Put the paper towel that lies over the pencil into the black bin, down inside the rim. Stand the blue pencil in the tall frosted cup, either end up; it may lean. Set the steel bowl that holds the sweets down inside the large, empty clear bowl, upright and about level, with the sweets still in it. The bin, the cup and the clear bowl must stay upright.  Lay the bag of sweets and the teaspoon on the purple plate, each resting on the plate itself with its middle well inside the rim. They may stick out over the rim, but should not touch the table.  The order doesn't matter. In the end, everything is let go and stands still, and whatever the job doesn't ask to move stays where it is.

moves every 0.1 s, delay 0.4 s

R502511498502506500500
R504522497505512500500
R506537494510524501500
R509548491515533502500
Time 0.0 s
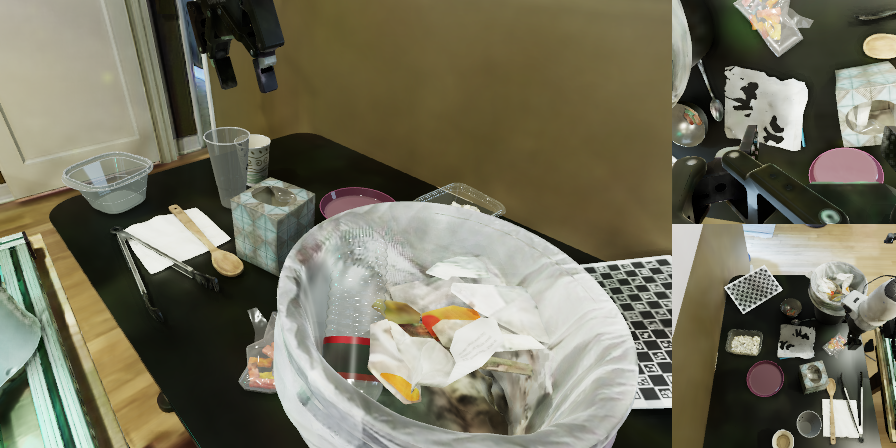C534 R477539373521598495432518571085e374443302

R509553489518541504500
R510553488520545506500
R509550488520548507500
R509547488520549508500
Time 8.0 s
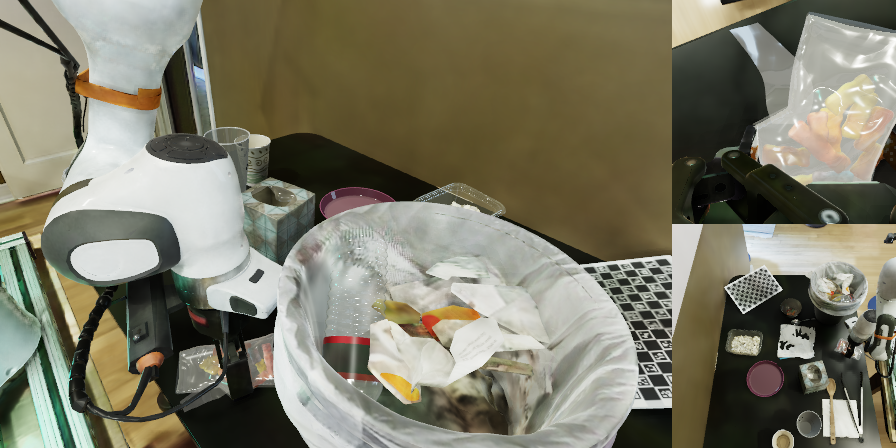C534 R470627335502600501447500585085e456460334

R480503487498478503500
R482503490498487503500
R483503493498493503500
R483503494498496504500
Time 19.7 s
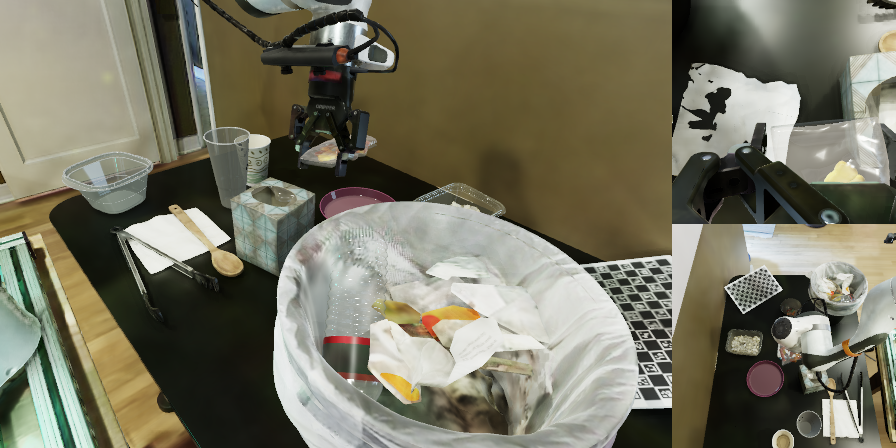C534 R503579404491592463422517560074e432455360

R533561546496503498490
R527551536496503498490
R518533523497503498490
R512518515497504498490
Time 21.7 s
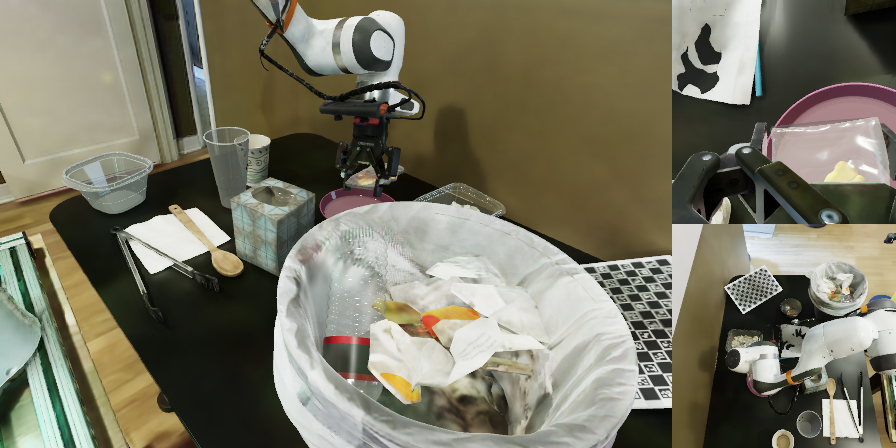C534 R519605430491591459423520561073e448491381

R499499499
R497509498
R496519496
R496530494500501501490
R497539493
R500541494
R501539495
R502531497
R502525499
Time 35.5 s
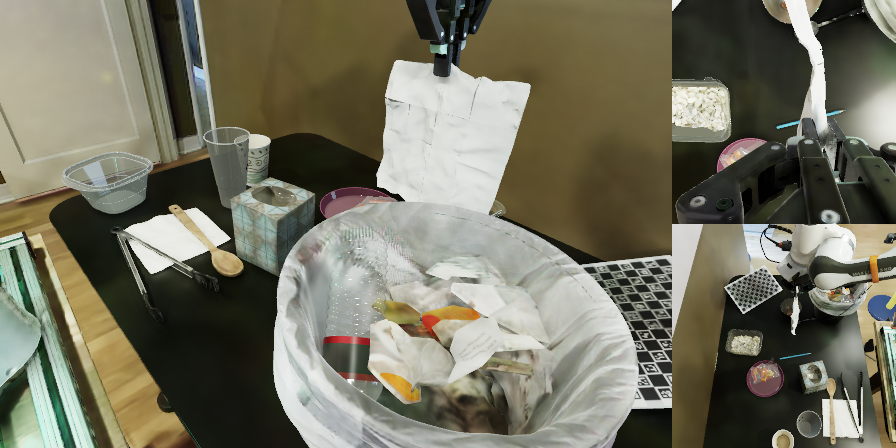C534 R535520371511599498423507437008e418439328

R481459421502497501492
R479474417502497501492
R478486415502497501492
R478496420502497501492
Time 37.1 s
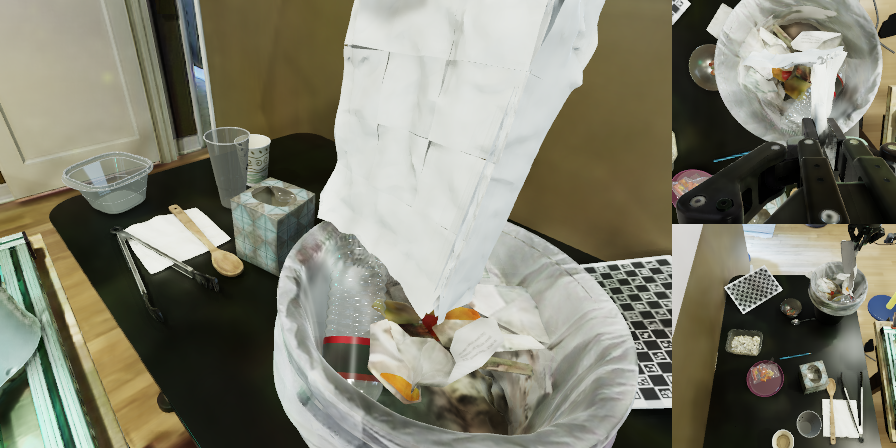C534 R520501311511599499423508437008e393436319

R503497500
R502499501
R501500502
hold
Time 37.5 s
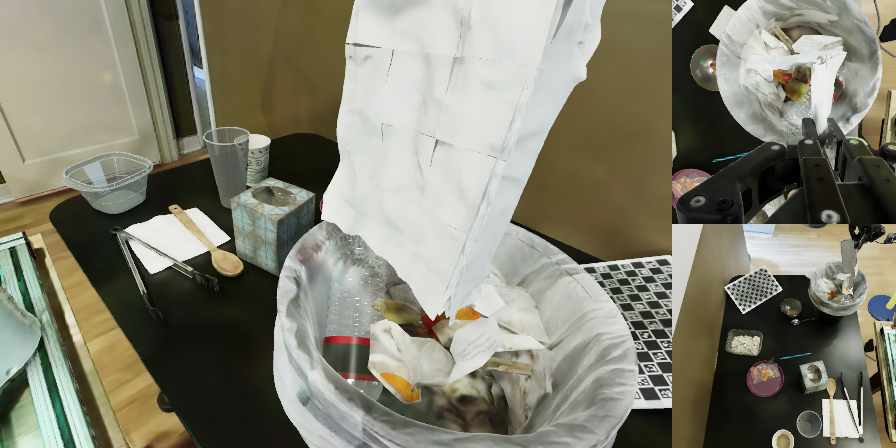C534 R521500310512599499425509435008e393436319

hold
hold
hold
hold
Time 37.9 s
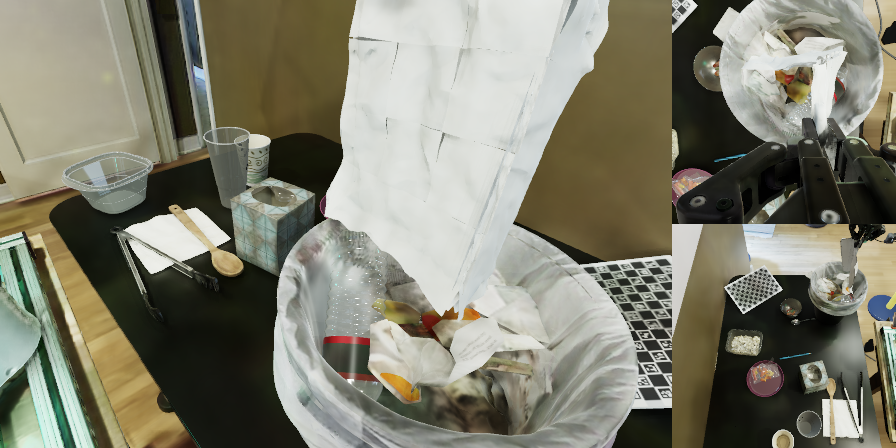C534 R521499310513599499425509435008e393436319

hold
hold
hold
hold
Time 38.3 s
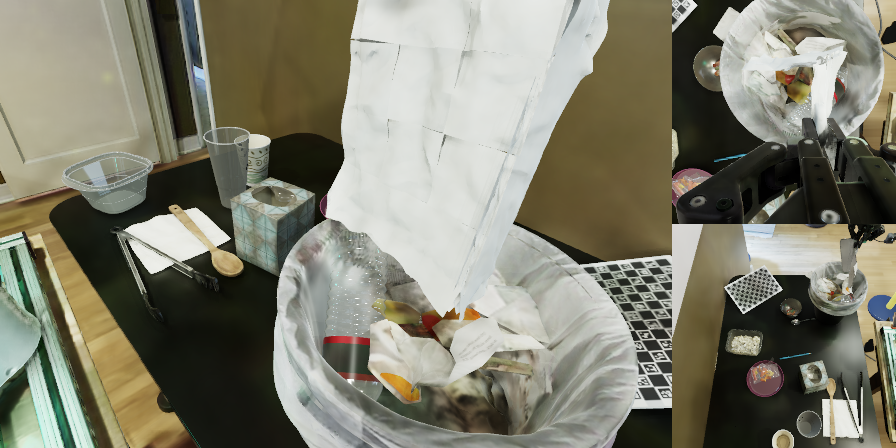C534 R521500310512599499425509435009e394436319

hold
hold
R499513499
R499526498
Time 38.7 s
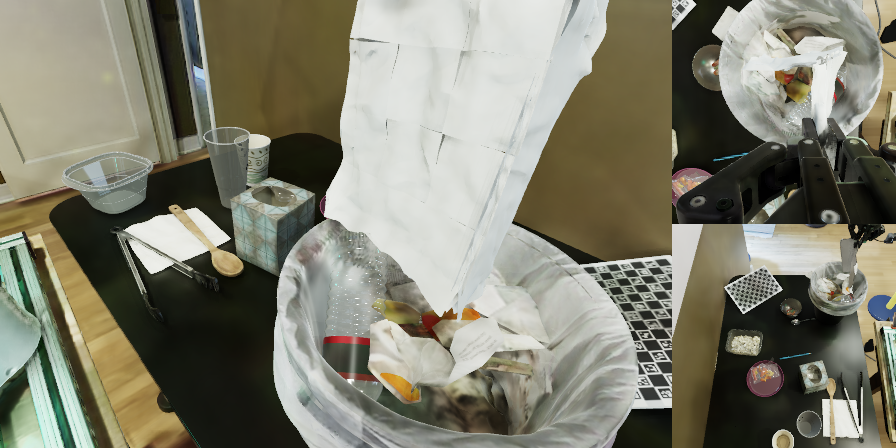C534 R521500310512599499425508435009e394436319

R499546498
R500561497
R500570498
R499573499
R499572500
R499571500499500497492
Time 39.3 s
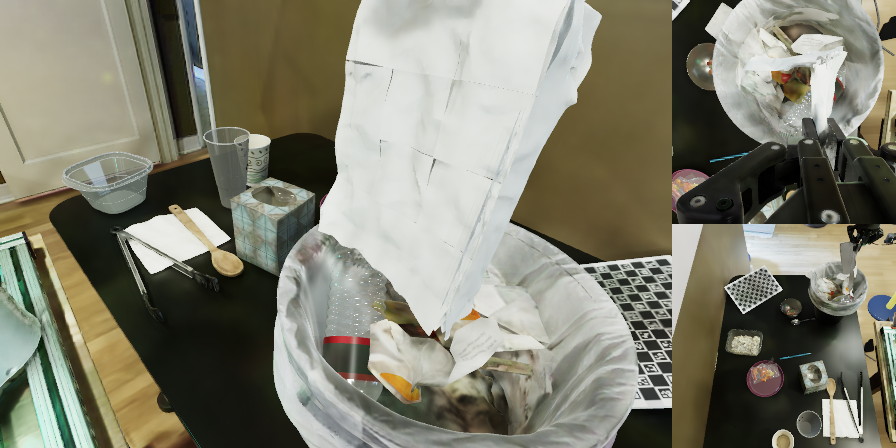C534 R521511310510600500424507435009e396436319

R501570500499500497492
R503569499499500497492
R505569499
R506570498
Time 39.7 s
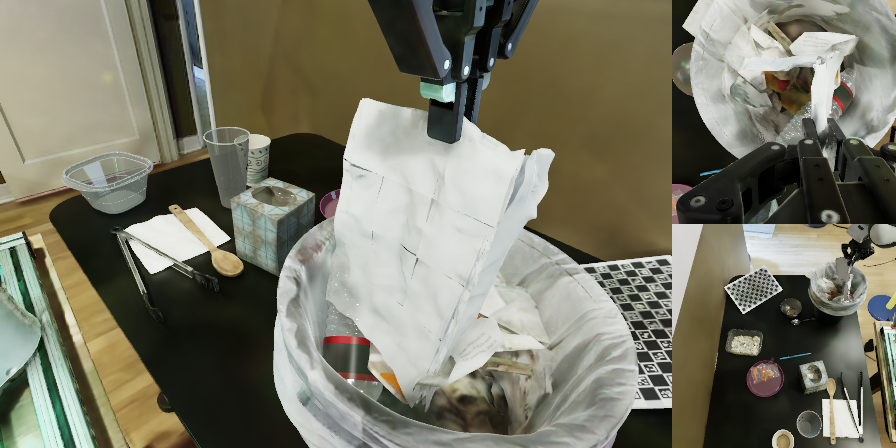C534 R522529310510600500424507435009e399436318

R508571498
R511570499
R510561500
R508553501
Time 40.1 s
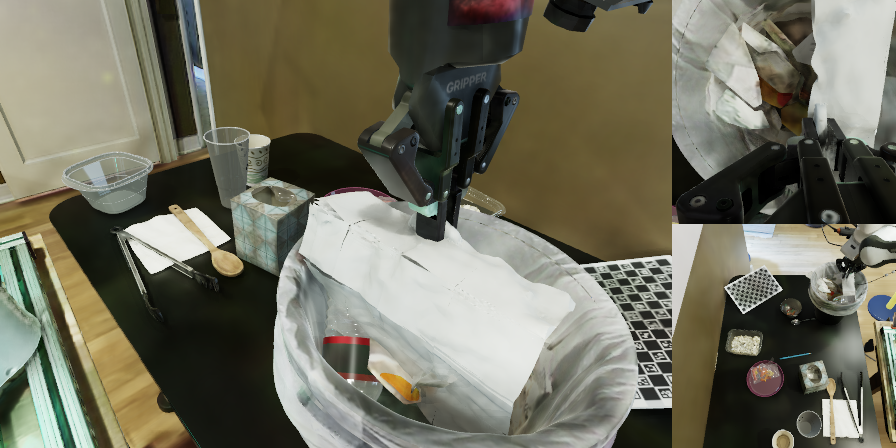C534 R523548309510599499424507435008e407437319

R504534501
R502517500
R501505500
R501499500501498497492
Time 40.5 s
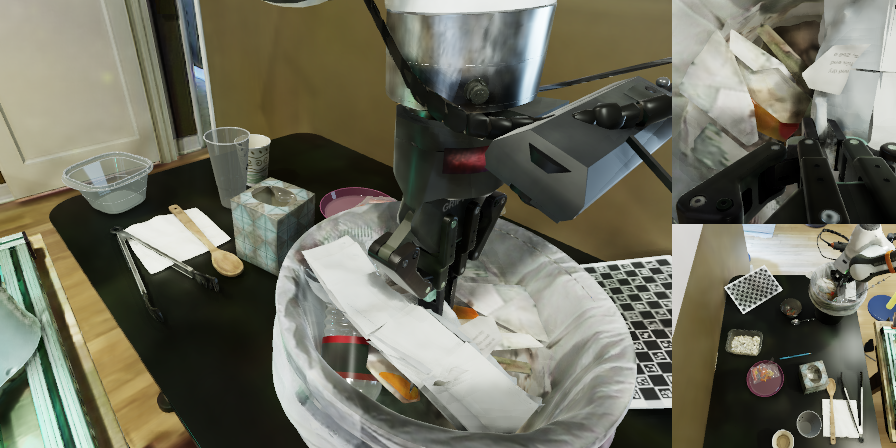C534 R527568309510599498423506436008e420439319

R501498500501498497492
hold
R498499501
R496500501
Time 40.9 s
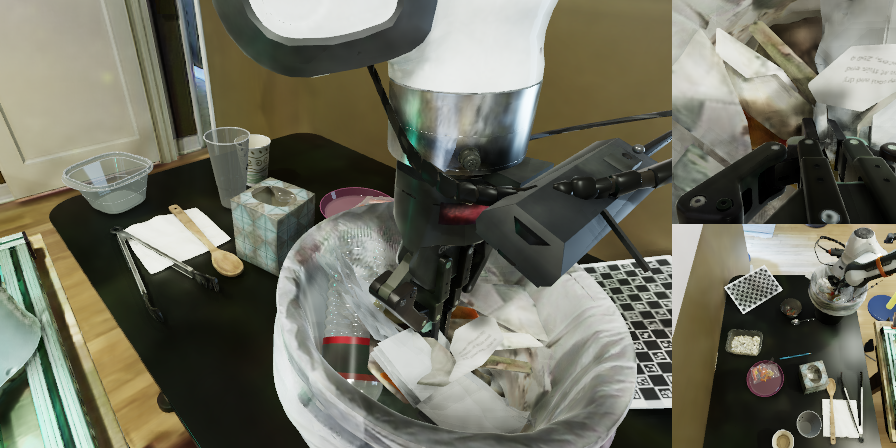C534 R527571309510599498424507436008e424440319

R496500501
R496499501
R497499501
R498499501
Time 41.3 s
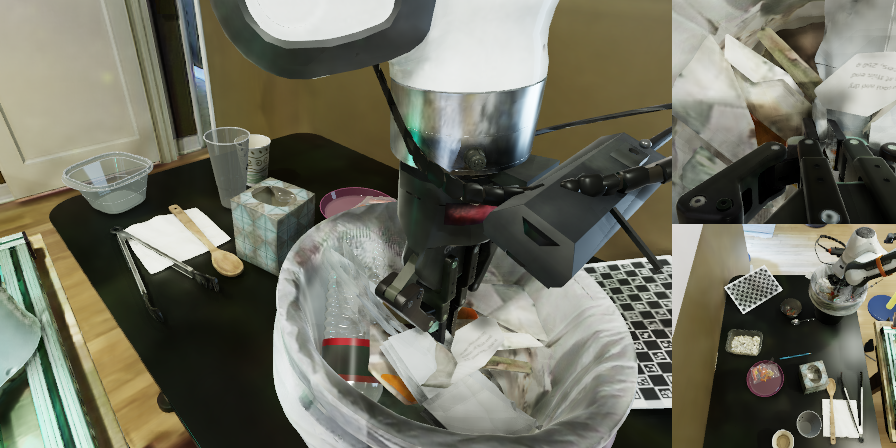C534 R528571309512599499425508435009e424440319

R500499500
hold
hold
hold
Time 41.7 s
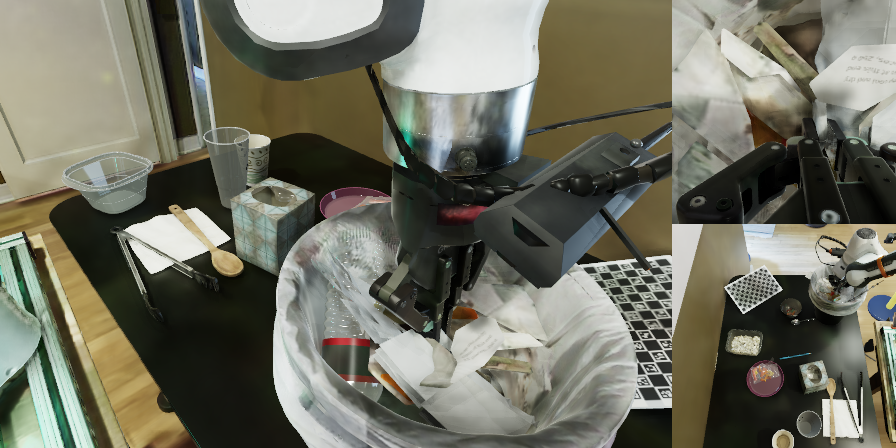C534 R527571309512599499425509435009e423439319

hold
R501500500500500500540
R501500500500500500540
R501501500500500500540
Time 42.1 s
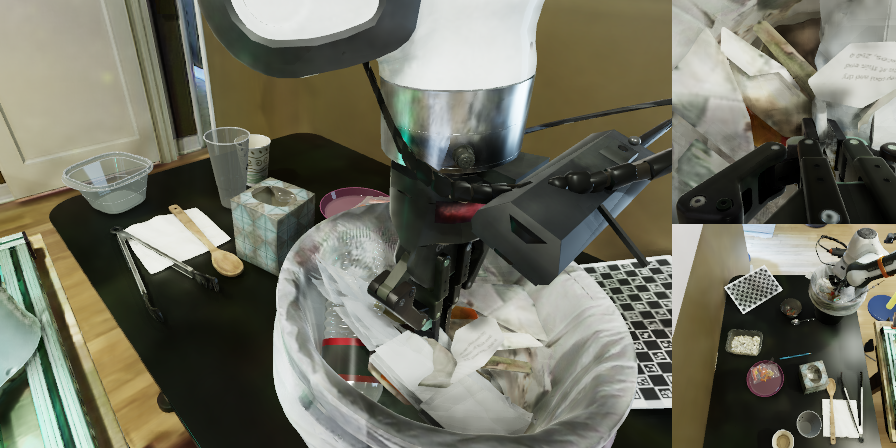C534 R527571309512599499425509435009e423439319

R501501500500500500532
R501500500500500500524
R501500500500500500516
R501500500500500500507
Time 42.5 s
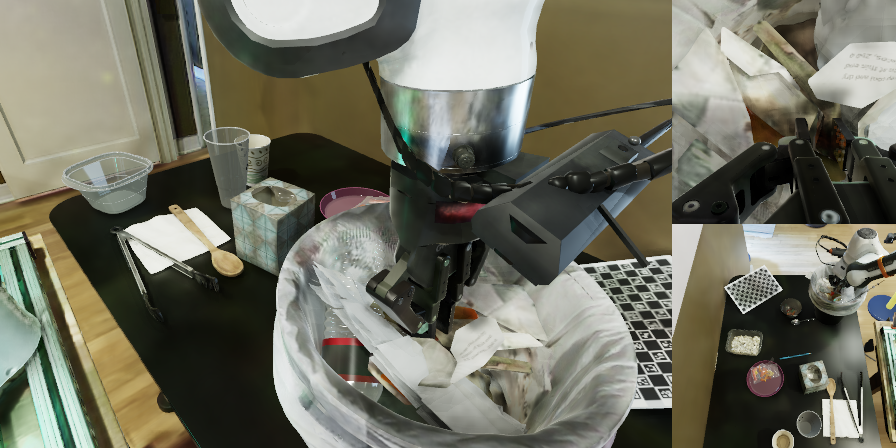C534 R527571309512599499425509435027e423439319

hold
hold
hold
hold
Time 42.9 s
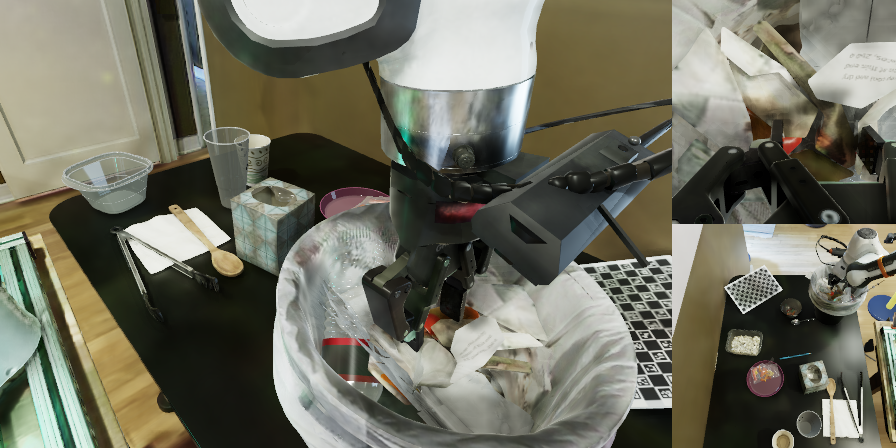C534 R527571309512599499425509435051e423439319

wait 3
R501487500
R501474500
R500452500
R496433500
R501429508498498503500
R505432516496496504500
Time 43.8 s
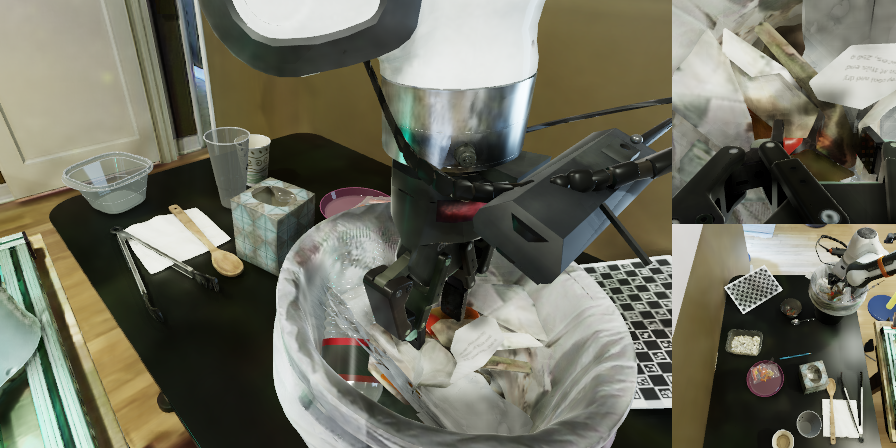C534 R528569309513599499425509435050e421439319

R520448536494490506500
R533464552491485508500
R546481565489480511500
R555494571488477513500
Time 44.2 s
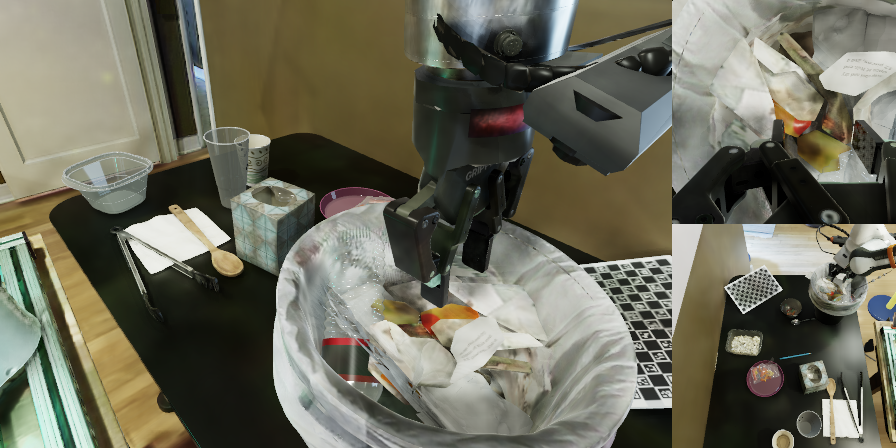C534 R530551311513599500427510433050e415438319

R560516569488476514500
R563533565488476515500
R559555554490479513500
R555570547491482512500
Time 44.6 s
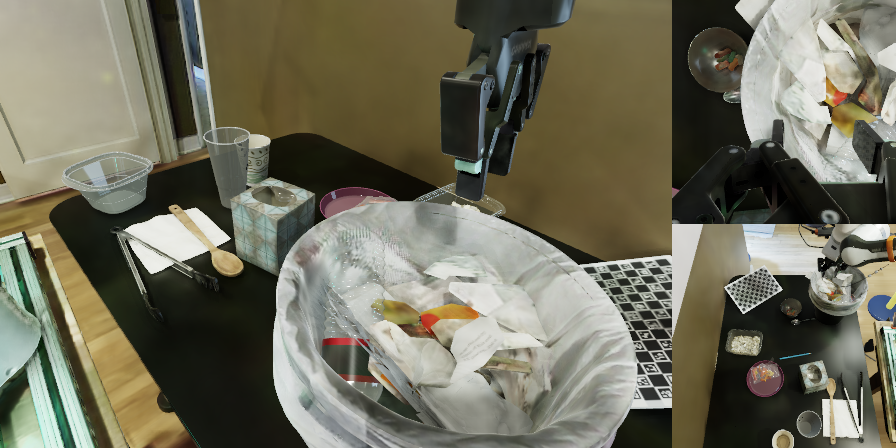C534 R540539333507600495443500418050e423440324

R547582537493488509500
R541587531495494506500
R535585524496497503500
R532582521497499501500
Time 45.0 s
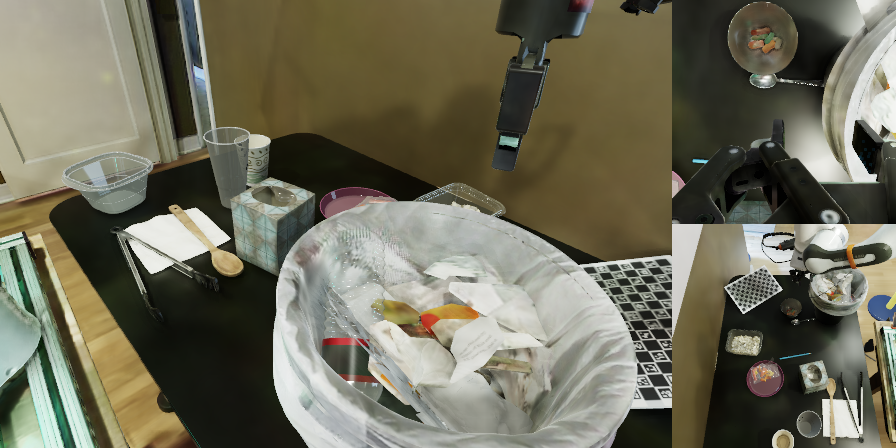C534 R554554353498599489463489408050e444451332

R526566515
R521552511497502499500
R516530506498502499500
R512514503498503498500
